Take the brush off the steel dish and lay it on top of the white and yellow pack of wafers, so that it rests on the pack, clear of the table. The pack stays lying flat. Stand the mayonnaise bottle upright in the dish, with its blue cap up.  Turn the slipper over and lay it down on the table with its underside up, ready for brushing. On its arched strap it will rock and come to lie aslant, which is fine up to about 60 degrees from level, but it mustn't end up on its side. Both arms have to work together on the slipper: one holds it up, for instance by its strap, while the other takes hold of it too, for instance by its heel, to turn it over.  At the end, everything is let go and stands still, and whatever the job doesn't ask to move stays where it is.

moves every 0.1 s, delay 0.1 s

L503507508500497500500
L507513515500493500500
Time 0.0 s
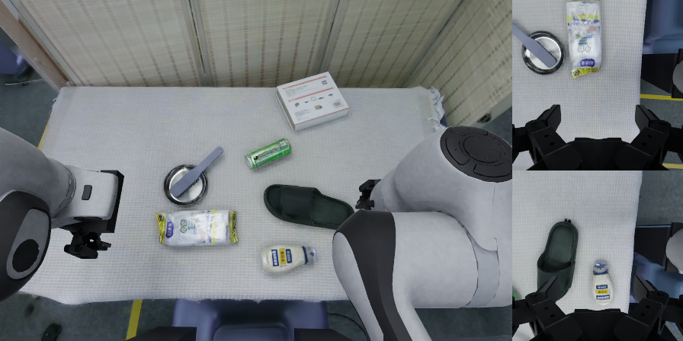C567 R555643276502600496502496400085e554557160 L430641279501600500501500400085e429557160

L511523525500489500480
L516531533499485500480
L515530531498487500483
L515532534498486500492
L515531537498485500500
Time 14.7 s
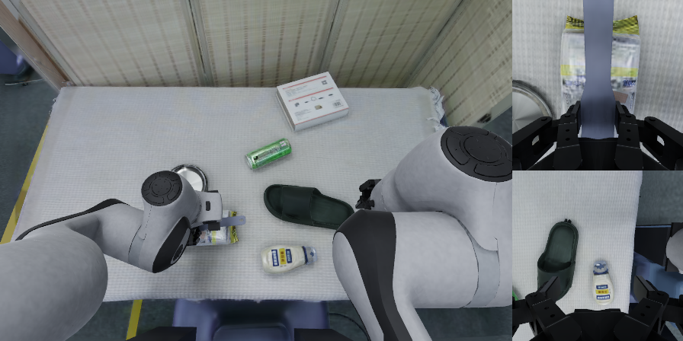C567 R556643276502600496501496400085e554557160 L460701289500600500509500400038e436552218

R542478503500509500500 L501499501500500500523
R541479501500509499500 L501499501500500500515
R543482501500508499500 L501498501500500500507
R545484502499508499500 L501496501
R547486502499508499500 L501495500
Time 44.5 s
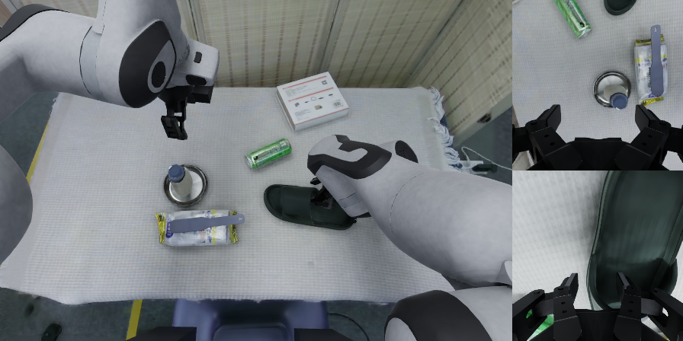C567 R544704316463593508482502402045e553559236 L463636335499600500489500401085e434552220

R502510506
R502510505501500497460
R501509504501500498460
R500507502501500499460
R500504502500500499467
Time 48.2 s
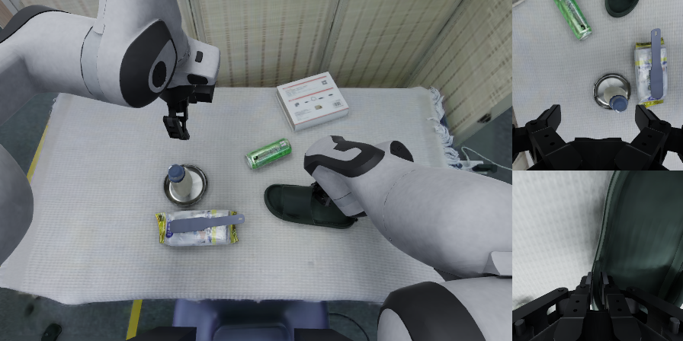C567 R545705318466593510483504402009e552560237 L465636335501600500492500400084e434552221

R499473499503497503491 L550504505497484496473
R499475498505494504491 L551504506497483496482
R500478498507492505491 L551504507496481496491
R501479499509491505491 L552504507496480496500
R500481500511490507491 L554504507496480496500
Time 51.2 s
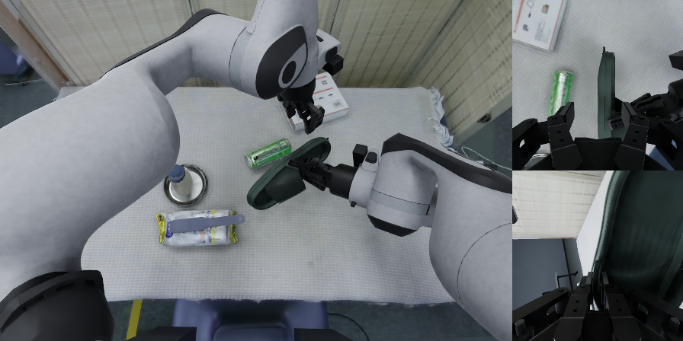C567 R523666321419538545533592481009e557552218 L527644339520598492560482422055e445567247

R499488509516500502491 L499499498
R500490509514500502491 L499499498
R500490509514501503491
R500490510514501503491
R501492509512502503491
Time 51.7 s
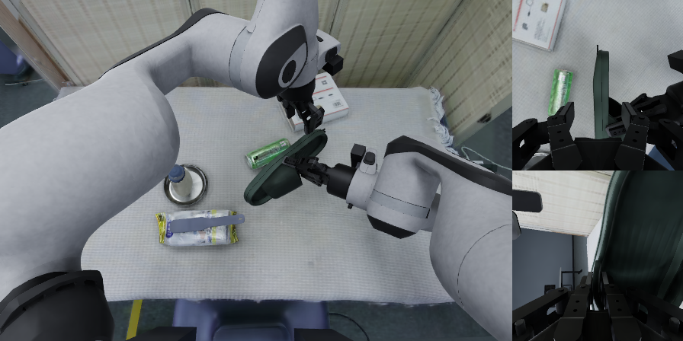C567 R521662322417530547532595497009e557552218 L527644339520598492560481422055e445567247

R503495509509502502491
R505497509506503502491
R506498509505503502491
R507498510504503502491
R507499509504503502491
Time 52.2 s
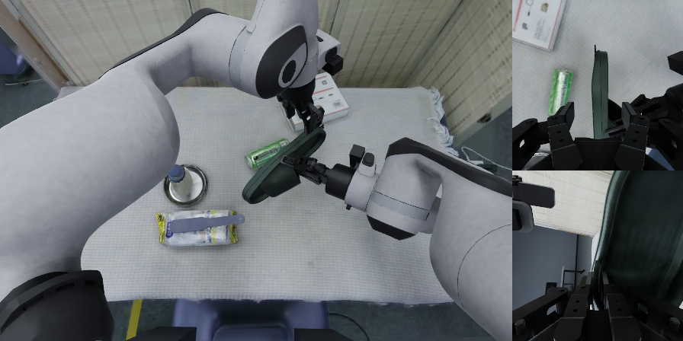C567 R520660322416527548532595503009e557552218 L527644339520598492560481422055e445567247

R506500508503503502491
R503502506
R501503504
R499502503
R498501502
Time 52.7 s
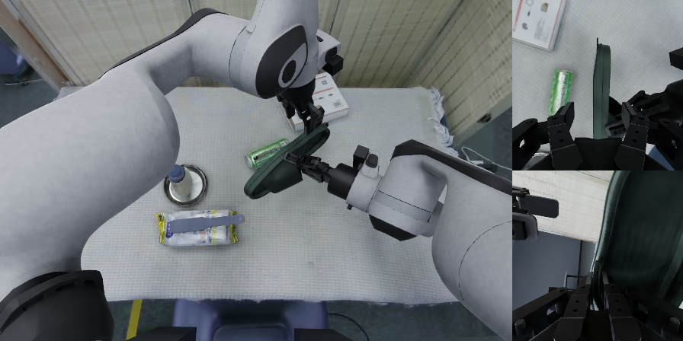C567 R522660324417523551530595505009e558552219 L527644339520598492559481422055e445567247

R499499503
R499499502
R499499502
hold
hold
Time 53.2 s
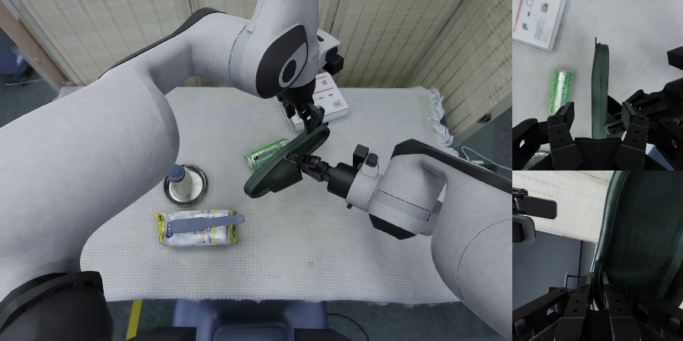C567 R522660324417523551530595506009e558552219 L527644339520598492559481422055e445567247

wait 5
L501509499
L503516498
L506526498
L508532500
L510532503
L511530504
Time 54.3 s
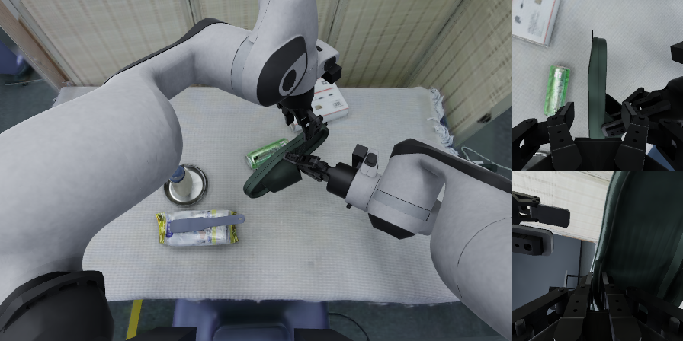C567 R521660324417523551530595506009e558552220 L527648337519598490559481422055e445567247

L511526506503500499500
L510522507503500499500
L509519507503500499500
L508517507503499499500
L507514508503499499500
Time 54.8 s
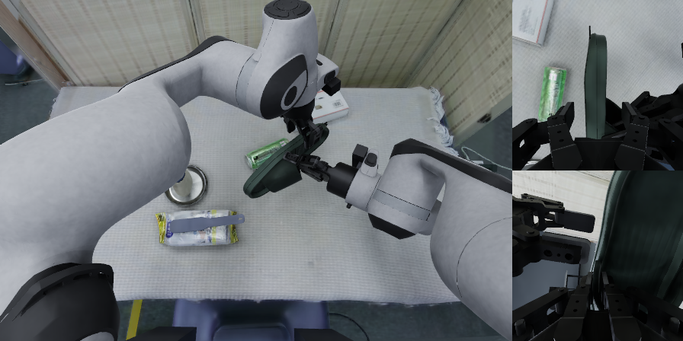C567 R521660324417523551530595505009e558552220 L529656336519598490559481421055e446568248

L507514508503499499500
L507514508503499499500
L508515508
L508514508
L507511508
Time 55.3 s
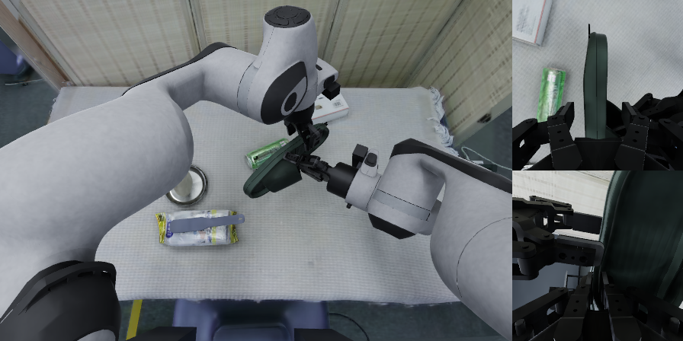C567 R521660324417523551530595505009e558552220 L529659335519598490558481421055e446569248

L506509509
L506507509
L506507509503499500460
L506507509502499500460
L505507507502499500460
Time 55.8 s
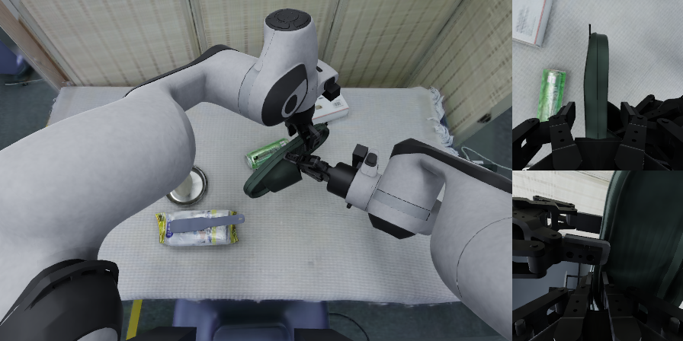C567 R521660324417523551530595505009e558552220 L530660336519598491558482421048e446569249

L504505506501499500460
L503502505500499499465
L502499503500499499474
R499498499 L501499503500499499478
R498498498 L501499503500499499479
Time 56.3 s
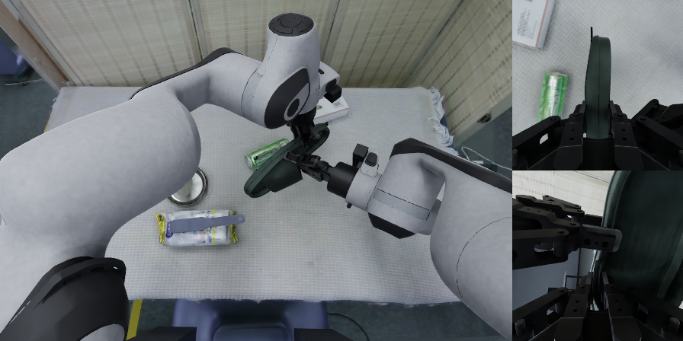C567 R522661325418524551531595505009e558552220 L531661337519598493559483421021e447570249

R498499498 L501499502500499500479
R498499498 L501500502
R498499497 L501500502
R498499497
R498499497
R498499497
R498499497
R498499497
R498499497
R498499497
R498499497
R498499497
R498499497
R498499497500499500533
R498499497500499500533
R498499497500499500532 L501499502
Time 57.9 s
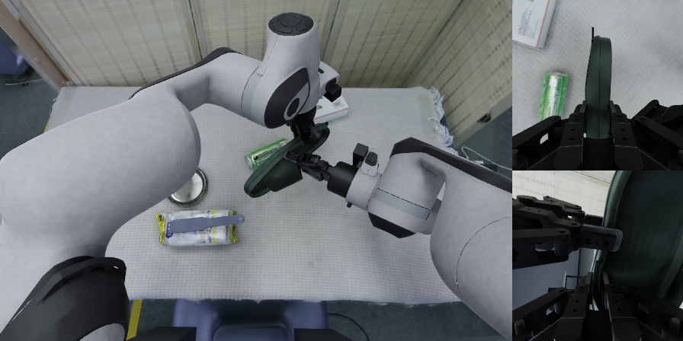C567 R521660325417524551530595505015e558552220 L531662337519598493560482422021e447570250

R500500498500500500523
R502502498499500500514 L500497499
R502502498499501500506 L500496498
R502502499 L499496497
R502502499 L499496497
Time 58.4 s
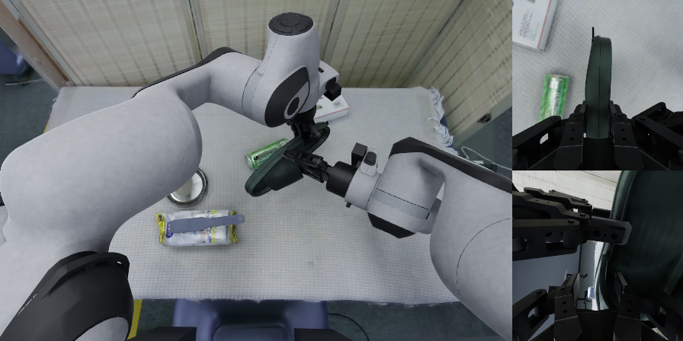C567 R521660324417523551530595506042e558552219 L531662338520598493560482422021e448571250

R502502499 L499496498
R502502500 L498496498
R502502500 L498496498
R501502500 L498496498
L497497498
L497498498
L497500498
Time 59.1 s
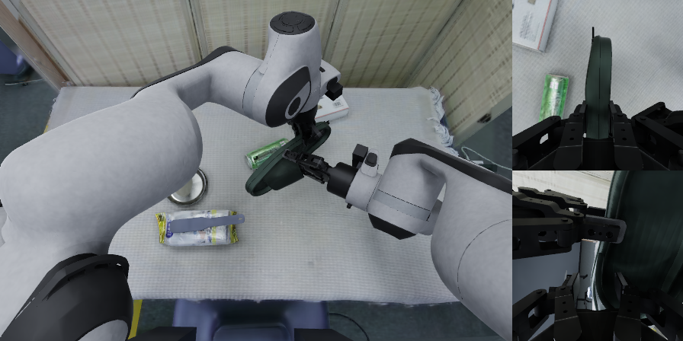C567 R521660324417524551530595505042e558552219 L531661338520598494559483421021e448570250

R501500501 L497501498
R502500500 L497501497
R509498496 L498501498
R516496492 L498501498
R528492485 L498501498
R537488479 L499501498
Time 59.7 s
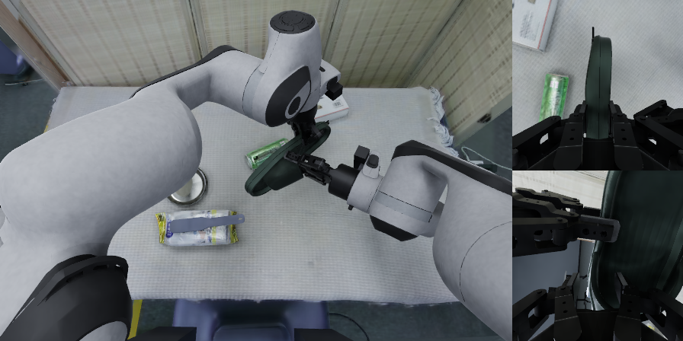C567 R522660323417524551530595504042e558552219 L531661338519598493559483421021e448570250

R532484482 L500503497
R535481482 L502504494501501500490
R535480481501499500500 L504504492503502500490
R534481482 L505503492504503500490
R540481485499499497500 L510501487509505501490
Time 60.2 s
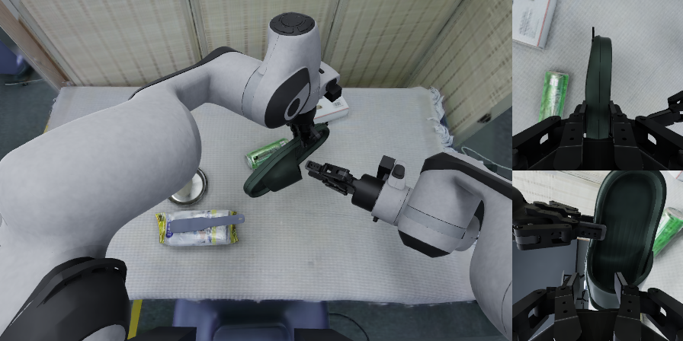C567 R536659315418526551532595503042e560550211 L530661337518598493559483421021e448569249

R543482487497499495500 L514500483514507502490
R536484491497499495500 L513500484514507503490
R538487499495500490500 L515499477517508504490
R541490507493500486500 L515497474520508505490
R547493515490500481500 L517498470523509507490
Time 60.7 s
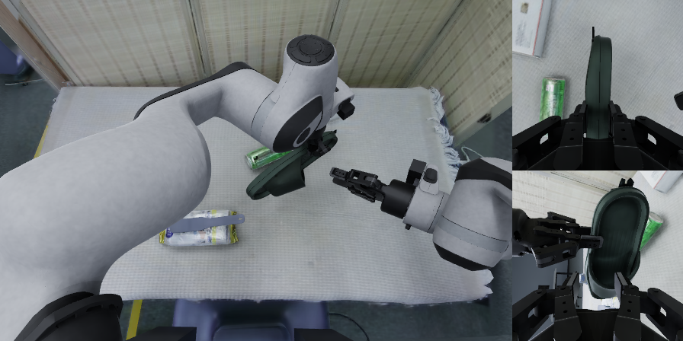C567 R549656310420535549539592498042e561549204 L535662331516599505553496415021e449565242

R551493522489500479500 L518498466525510508490
R550494525489500479500 L519502465525510508490
R548496527489500479500 L518506466525510508490
R540498525490500482500 L516513470524510508490
R534501523491500485500 L516519473524510508490
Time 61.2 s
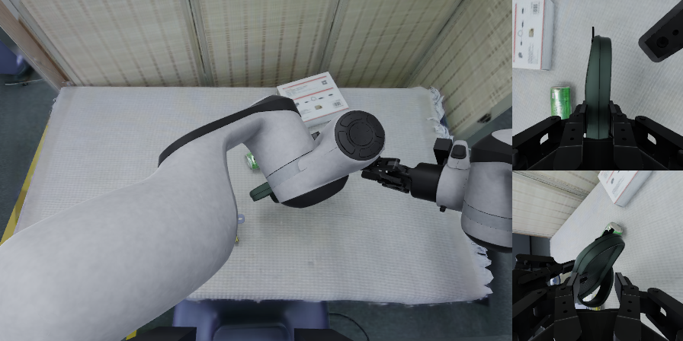C567 R563654314430557543558580488042e561549202 L541662320507596529541523412021e452560232

R524503519494500490500 L515525477523510508490
R516505515496500494500 L516530479522510508490
R511505512498500496500 L516533482521510509490
R509504511499500497500 L517537485520510509490
R508503510 L516542489518509509490
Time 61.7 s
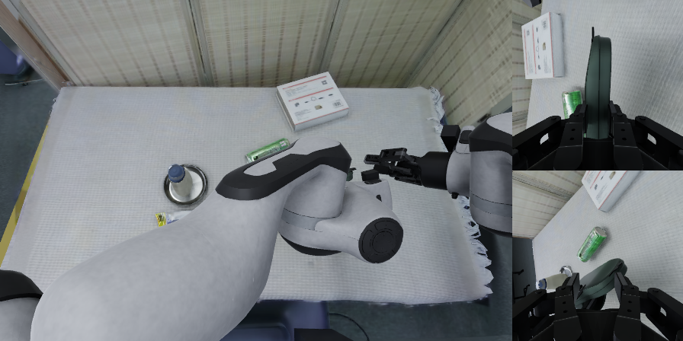C567 R570654317437567538566573482042e561549204 L544671311499582557523556421021e457560228

R508502510 L515542493515507509490
R506501509 L514534497511505506490
R504501507 L513530500508503504490
R502501504 L513525503506502502490
L514522504505502501490
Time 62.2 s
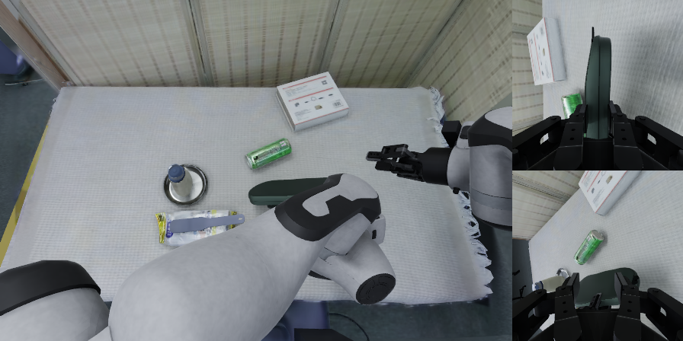C567 R572654319438569538568571482042e561549206 L545682307495572569511569428021e464563229

L515519503504502500490
L515517503503502500490
R500499498 L515516502503501499490
R499499498 L515516502
R499499498 L515516502
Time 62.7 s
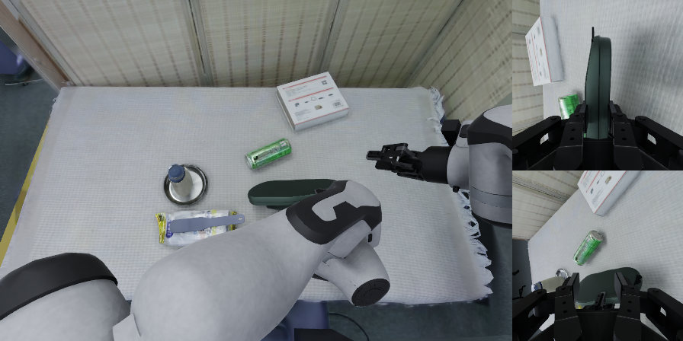C567 R572655320438569538568571482042e562550207 L544687307494570571509571431021e467566231

R499499498 L515516502
R499499498 L515516502
R499499498 L515514502
R499499498 L515511502
R499499498 L515509502
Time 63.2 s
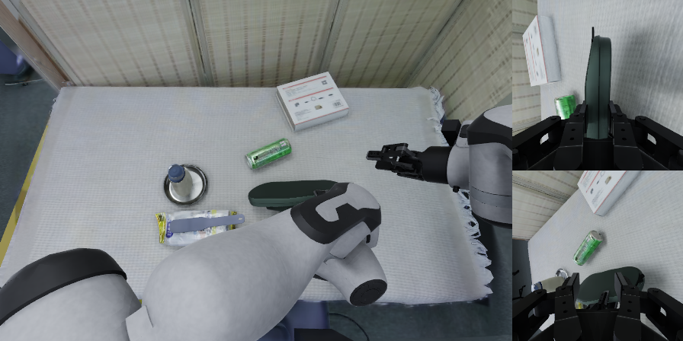C567 R572655320438569538568571482042e562550207 L545690307494570571510571431021e468567232

R499499498 L514508502
R499499498 L514507501
R499499498 L514507501
R499499498 L512507501
L509506501
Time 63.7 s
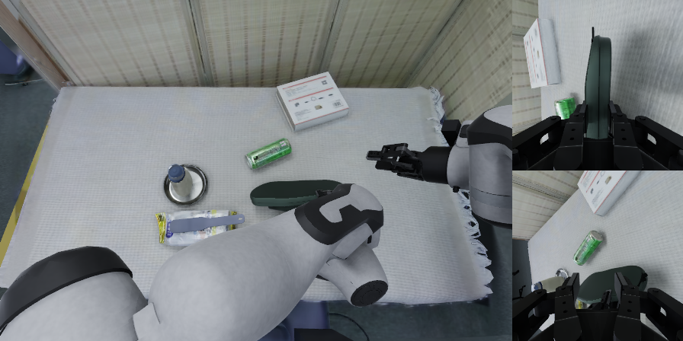C567 R572655320438569538568571482042e561550206 L547691308495569572510572432021e469568233

L505504501
L501501501
hold
hold
hold
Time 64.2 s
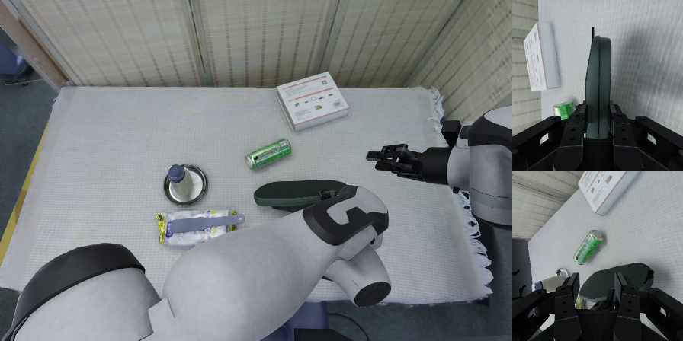C567 R572654319438569538568571482042e561549206 L549693308496568573510573432021e471570234

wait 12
L499500499499501500540
L499500499499501500540
L499500499499501500540
L499499500500500501536
L500498501500500501528
